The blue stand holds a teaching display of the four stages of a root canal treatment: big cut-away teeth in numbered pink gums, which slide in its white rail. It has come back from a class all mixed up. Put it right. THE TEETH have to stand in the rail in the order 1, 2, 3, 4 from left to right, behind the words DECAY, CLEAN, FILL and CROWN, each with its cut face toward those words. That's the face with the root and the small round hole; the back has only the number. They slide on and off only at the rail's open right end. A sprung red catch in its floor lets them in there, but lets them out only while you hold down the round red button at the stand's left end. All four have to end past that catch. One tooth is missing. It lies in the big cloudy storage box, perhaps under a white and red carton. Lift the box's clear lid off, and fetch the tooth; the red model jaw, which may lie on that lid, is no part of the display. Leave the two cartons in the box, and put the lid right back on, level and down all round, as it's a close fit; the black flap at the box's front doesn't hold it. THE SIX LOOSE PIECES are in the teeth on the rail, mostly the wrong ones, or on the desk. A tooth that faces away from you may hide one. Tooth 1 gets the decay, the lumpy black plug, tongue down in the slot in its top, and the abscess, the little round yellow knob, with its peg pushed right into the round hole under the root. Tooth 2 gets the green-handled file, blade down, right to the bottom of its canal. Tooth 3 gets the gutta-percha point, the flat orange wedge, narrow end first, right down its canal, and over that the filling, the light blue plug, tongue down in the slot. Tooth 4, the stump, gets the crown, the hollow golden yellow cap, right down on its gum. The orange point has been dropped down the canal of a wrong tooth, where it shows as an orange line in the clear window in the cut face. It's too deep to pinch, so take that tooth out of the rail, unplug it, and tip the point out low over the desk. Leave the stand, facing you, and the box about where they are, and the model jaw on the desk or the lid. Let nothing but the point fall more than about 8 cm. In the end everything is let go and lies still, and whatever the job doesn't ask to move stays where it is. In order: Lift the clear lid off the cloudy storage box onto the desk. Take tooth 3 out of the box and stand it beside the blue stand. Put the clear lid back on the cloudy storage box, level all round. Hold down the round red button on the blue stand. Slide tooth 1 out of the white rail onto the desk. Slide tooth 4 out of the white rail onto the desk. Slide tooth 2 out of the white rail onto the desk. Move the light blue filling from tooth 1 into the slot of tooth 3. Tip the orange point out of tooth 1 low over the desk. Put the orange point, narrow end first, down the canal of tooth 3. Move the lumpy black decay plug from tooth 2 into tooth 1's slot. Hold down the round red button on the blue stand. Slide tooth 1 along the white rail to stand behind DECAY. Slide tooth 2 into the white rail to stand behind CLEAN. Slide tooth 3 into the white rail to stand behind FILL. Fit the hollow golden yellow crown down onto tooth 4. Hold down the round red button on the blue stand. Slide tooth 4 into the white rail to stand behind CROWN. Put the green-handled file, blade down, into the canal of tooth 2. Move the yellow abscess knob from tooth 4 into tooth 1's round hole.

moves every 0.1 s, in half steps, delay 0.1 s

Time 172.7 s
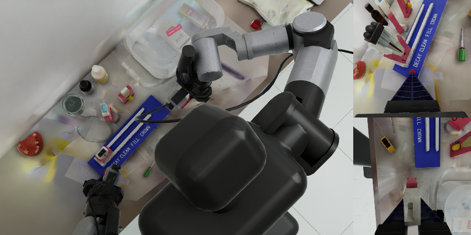C579 R504846333483597481427501569018e577761348 L441857274496574568591531471000e430763177

R435496497
R438502497500498500490
R439500495
R465500500
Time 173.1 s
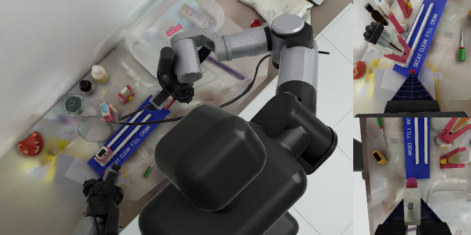C579 R491846332483597481427501568018e566765348 L441857274496574568591531471000e430763177

R473506500
R473510500
R470508497500498503490
R475508501
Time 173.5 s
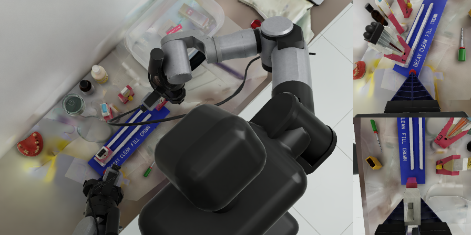C579 R486848332483597481426500567018e560767347 L441857274496574568591531471000e430763177

R479506499
R482504499
R483502498
R484502499
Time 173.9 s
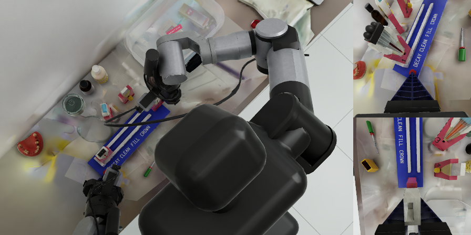C579 R484849332483597481426500567018e558768347 L441857274496574568591531471000e430763177

R484502499
R486502501
R487500499
R490500499
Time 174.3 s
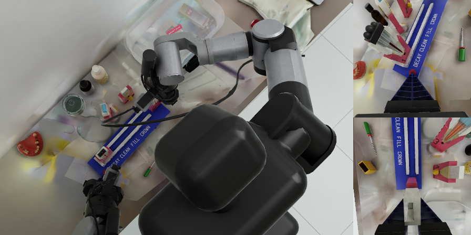C579 R482850332483597481426500568018e556768346 L441857274496574568591531471000e430763177

R492500500
R493500499
R493498499
R493498499
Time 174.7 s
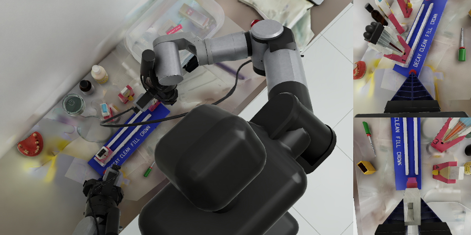C579 R482850332483597481426500567018e556768346 L441857274496574568591531471000e430763177

R493498499
R496498499
hold
hold
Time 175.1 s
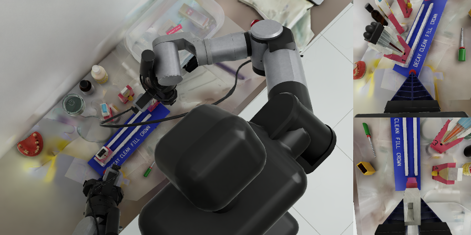C579 R481850332482597481426500567018e555768346 L441857274496574568591531471000e430763177

R499512499
R499522499500498500490
R503520497
R504512498
R503506500499500499514
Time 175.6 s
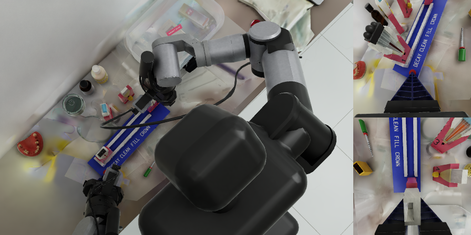C579 R480852332482597481425499567018e555769345 L441857274496574568591531471000e430763177

R504504498499500499511
R503502497500500500508
hold
R504502498
